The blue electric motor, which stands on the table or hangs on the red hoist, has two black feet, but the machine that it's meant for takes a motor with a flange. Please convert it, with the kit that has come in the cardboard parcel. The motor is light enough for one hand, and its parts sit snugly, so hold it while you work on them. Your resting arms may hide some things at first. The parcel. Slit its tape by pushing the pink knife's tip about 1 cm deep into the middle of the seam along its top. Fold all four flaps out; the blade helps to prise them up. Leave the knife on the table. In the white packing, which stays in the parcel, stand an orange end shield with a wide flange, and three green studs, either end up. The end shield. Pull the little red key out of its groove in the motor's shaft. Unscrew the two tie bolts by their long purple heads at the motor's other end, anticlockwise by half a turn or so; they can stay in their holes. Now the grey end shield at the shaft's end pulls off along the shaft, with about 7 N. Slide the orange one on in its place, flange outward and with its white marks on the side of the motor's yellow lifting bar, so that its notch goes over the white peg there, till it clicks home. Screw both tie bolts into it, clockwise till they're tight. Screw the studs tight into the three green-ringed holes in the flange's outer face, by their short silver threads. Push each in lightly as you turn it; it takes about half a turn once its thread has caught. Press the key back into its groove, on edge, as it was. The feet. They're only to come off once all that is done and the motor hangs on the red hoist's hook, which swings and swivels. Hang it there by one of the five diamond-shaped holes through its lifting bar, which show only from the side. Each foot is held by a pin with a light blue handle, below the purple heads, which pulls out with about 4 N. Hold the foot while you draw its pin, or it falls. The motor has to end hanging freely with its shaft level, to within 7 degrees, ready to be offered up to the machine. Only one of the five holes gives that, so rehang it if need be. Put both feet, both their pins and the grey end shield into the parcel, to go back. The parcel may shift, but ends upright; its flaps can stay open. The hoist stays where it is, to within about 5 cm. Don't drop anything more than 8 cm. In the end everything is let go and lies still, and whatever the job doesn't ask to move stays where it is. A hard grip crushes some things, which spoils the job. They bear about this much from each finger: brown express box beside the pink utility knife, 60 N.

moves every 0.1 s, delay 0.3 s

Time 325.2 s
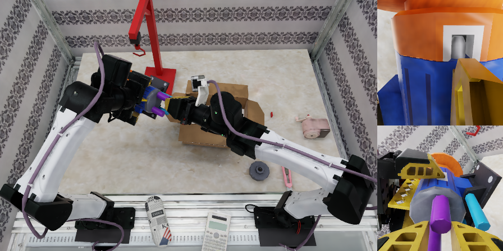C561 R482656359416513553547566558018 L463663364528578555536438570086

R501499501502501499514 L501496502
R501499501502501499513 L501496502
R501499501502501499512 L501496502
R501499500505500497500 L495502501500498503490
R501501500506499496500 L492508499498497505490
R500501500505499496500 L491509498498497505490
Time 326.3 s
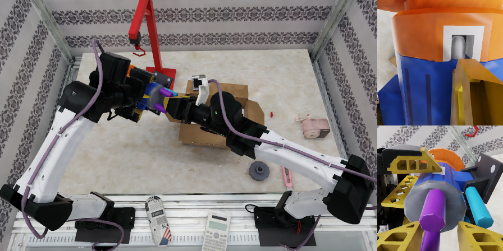C561 R482656359416512554546568557030 L466660365534575557534433567086

R534498479 L496506498506499498490
R534505479499499496500 L497505499511499495490
R529512483498499495500 L498505500511500495490
R525510483498499496500 L501498505516500492490
R521511484499498496500 L505492511521500489490
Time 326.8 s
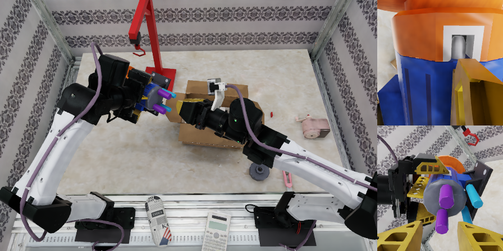C561 R492650352416508554545567559030 L464661364533574559533433566086

R515515487515496484500 L506491513524500488490
R510513490532494474500 L506488513525499487490
R504511493546492465500 L507485515529511506490
R503512494553491461500 L507482515534523526490
R503511494557491459500 L507480515538532543490
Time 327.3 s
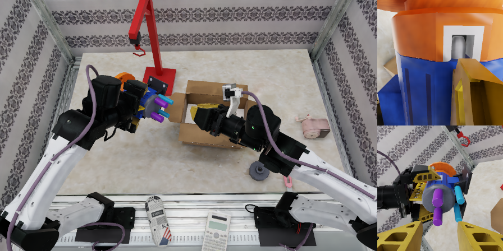C561 R501650348418509556549561563030 L463665361538562569528422556086

R502509494559491458500 L506483513541537552490
R502509494560490458500 L505487511541539557490
R502509494560490458500 L505489510542540560490
R502508493544492469500 L505489509542541561490
R502508494527494480500 L505489509542541562490
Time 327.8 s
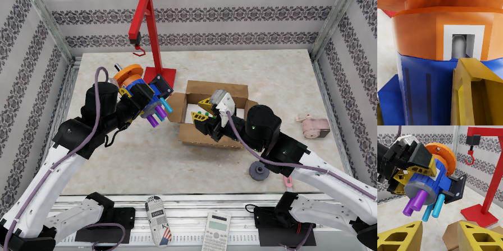C561 R501650348418510556555488583030 L463664362540554574567427517086

R502508494513496489500 L505489509542541562490
R502508493506496493500 L505489509542541561490
R502508493503497496500 L506489509541541561490
R502509493501497497500 L506489509541541561490
R502507494500497498500 L506489509541541560490
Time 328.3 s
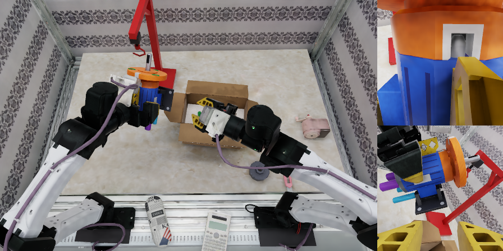C561 R501650348418510556539439569030 L462664363539554575590495456086

R501504495 L507489509541541560490
R500501497 L507489508540541560490
R500502498 L507489508540541560490
R500502500497501498500 L502489508533530541490
R501503501496502496500 L497489508525520522490
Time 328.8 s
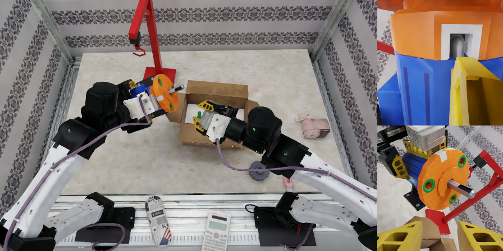C561 R502652347417512554536436568030 L462664363539554575532568434086

R502504504493504491500 L486487508522513505490
R502501507491506487500 L478486507521511496490
R502501513490508484500 L473483506522513491490
R503511518488509481500 L476480504523517488490
R505517516490508483500 L492479503521519490490
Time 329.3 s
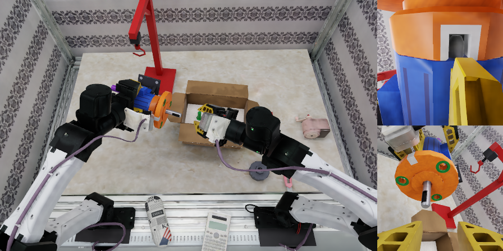C561 R502655346418520553531438572030 L456664364538550578482587454086

R506523519489509481500 L498478501521522490490
R508524524489510479500 L500478499522523490490
R507525532489511478500 L500480496520523491490
R508530535488511477500 L499483496518519493490
R509536535488511476500 L511485494514519496490
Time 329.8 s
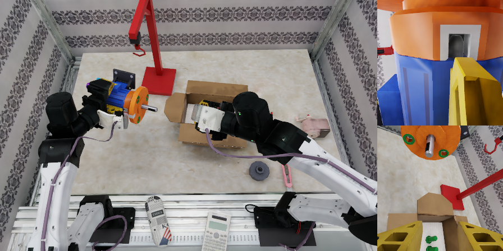C561 R502659350427543553523443579030 L439663367542533585490594468086

R509537534488510475500 L517489493510518497490
R508526524492508481500 L518495494506515497490
R509526523492507481500 L515500495503512497490
R509527525491508480500 L512503496502510498490
R507520524494507484500 L510505496501509497490
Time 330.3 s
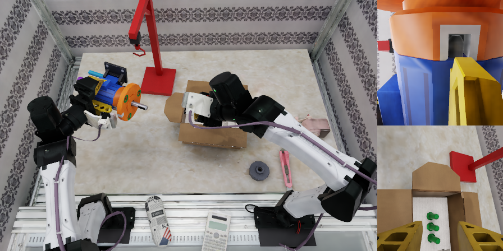C561 R503671362447568550518451585030 L435658368550517585493598484086

R508528524492508482500 L509505496500508497490
R511531522491508480500 L508503497500507498490
R508522520493507483500 L506500498499505498490
R509526518493507482500 L503500499499503498490
R511526513492507481500 L501502501
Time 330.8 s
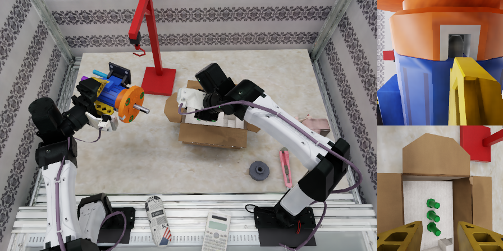C561 R504679369462581545515457589030 L437658367555515582493599487086

R510523514492507482500 L499503502
R510520511494506485500 L498503502
R512519507494506486500 L498503501
R512517505495506486500 L498502500
R509515507495506487500 L498502500
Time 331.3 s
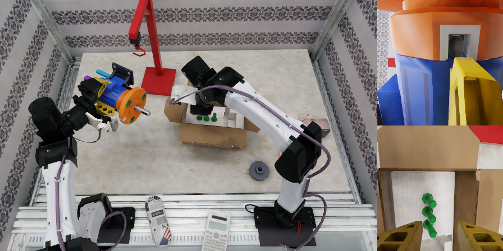C561 R503688376479590537512464593030 L439657366560513579494599488086

R509517506495507487500 L499502500
R510517505495507487500 L499501500
R510514503496506489500
R510513503496505489500 L499501500
R509514502495505488500 L499502500
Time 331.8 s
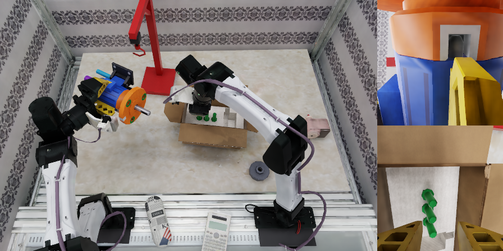C561 R504692378489594533511469594030 L439657367560513579494599488086

R508513503496505489500
R509513501497505490500
R510511499498504491500
R509508500499503493500
R507507500499503493500
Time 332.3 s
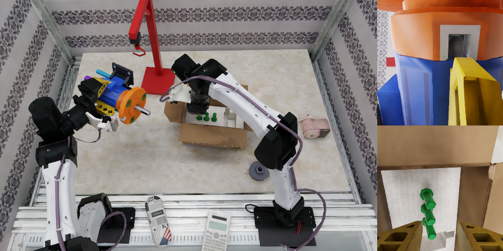C561 R504694379495595530512471595030 L439657367560513579494599488086

R507508500499503493500
R506507500499503494500
R503505500499502496500
R501502500
hold
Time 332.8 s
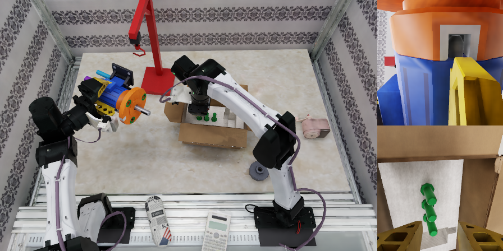C561 R506696379500596529513472595030 L439658367559514579495599487086

hold
hold
hold
hold
R499503501
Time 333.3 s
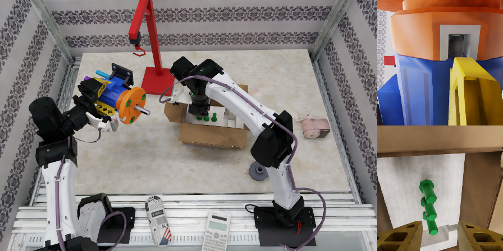C561 R507697379504596528514472595030 L439658367559514580495599487086

R498506501
R497514502
R496520502
R497521502
R495518504
R494516506502499502500
R494515505502499502500
R495513504
R495511504502499502500
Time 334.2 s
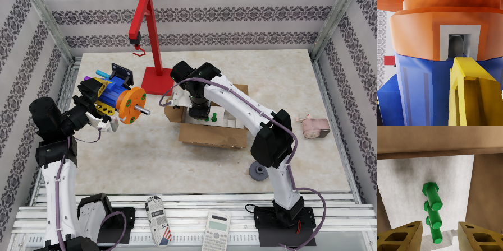C561 R507702379506596526514473595030 L439658367559514580495599487086

R495511504502499502500
R496511503
R496510503
R497509502
R496506503502499502500
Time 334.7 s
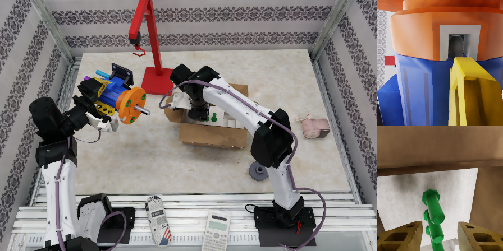C561 R507706379506596526514473595030 L439658367559514580495599487086

R497504502
R497502502502499502500
R497502502
R498502502
R498502501
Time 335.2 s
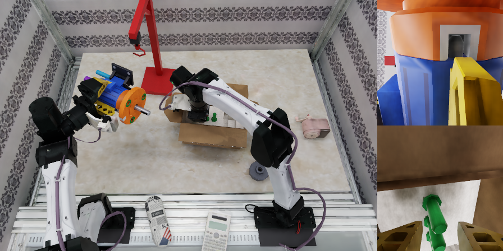C561 R507708379506596526514473595030 L439658367559514580495599487086

R498501501
R498498501
R498495501
R499495500
R500495499
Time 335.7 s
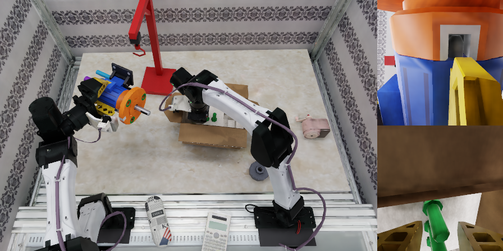C561 R507710380505596526514473595030 L439658367559514580495599487086

R500495499
R500495499
R500495499
R500496499
R500498499
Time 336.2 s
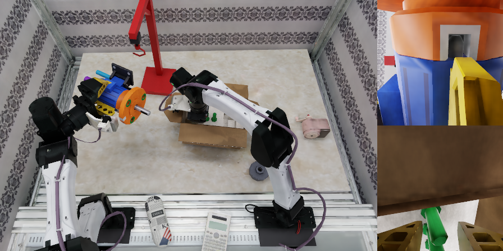C561 R506710380505596527514472595030 L439658367559514580495599487086

hold
hold
hold
R500501499499500500495
R500501499499500500495
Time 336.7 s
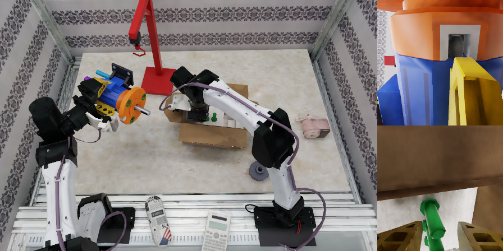C561 R506708380504596528514472595030 L439658367559514580495599487086

R500501499499500500494
R500501499499500500494
R500501499499500500494
R500501499499500500494
R500500499499500500494
R500500499500500500494
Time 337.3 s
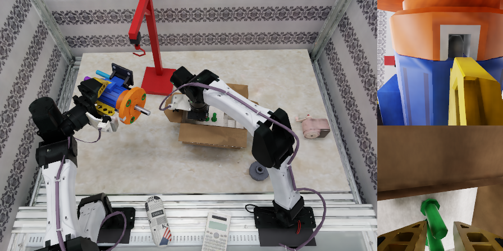C561 R506708380504596528514472595021 L439658367559514580495599487086

R499500500500500500494
R499500500500500501495
R499500500500500500495
R499498497500500501507
R499495494
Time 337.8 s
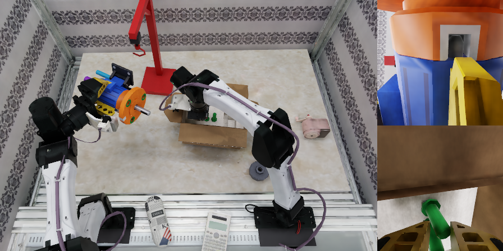C561 R506708380504596528514472595016 L439658367559514580495599487086

R499488491
R499480489
R499474489
R500470491
R501475493
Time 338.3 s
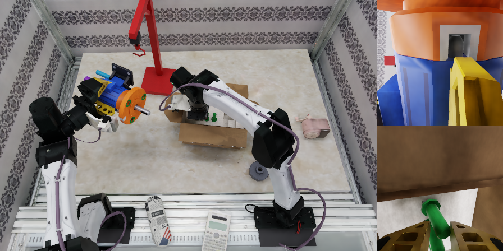C561 R506708380504596528513472595016 L439658367559514580495599487086

R502484494
R503491494
R501493496
R500492497
R499493498
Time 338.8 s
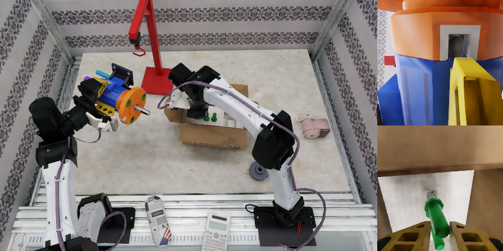C561 R505702378503596528512472595015 L439658367559514580495599487086

R499494499
R500496499
R500498500
hold
hold
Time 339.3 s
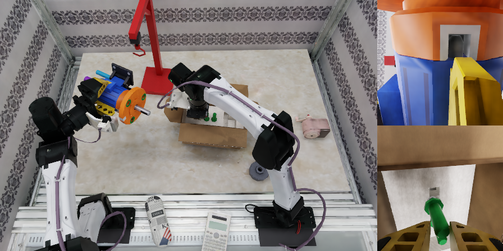C561 R505700377503596528513472595015 L439658367559514580495599487086

hold
hold
R500496500500500500490
R500491500
R499481500504496502486
R498476499507494503486
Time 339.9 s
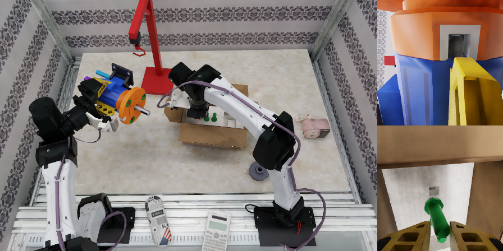C561 R506699377503596528514472595015 L439658367559514580495599487086

R497475497512489505486
R496474496516485506490
R492477497519483507490
R485477503522483509490
R480478506524483510490
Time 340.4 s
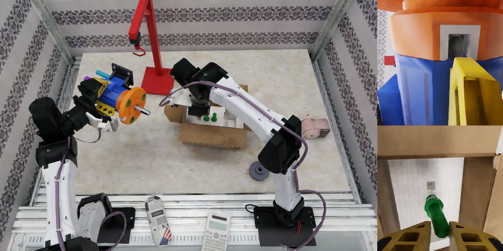C561 R506691374497594534511467594015 L439658367559514580495599487086

R478478507525483510490
R476476506526483511490
R474473505526483512490
R472472503527484513490
R470471502527484513490
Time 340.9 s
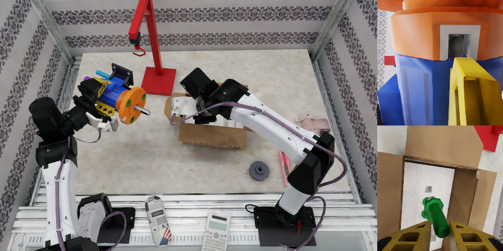C561 R504682368478584549496449586015 L439658367559514580495599487086

R469471501527484513490
R469470501527484514490
R470470501527484515490
R469469499527484515490
R468468498527484516490
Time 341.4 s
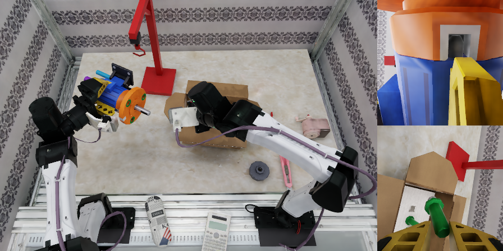C561 R497675363456567560487429569015 L439658367559514580495599487086

R467467496527482517490
R469468496526482517490
R471469496525483517490
R475470497522486515490
R477472497521486515490
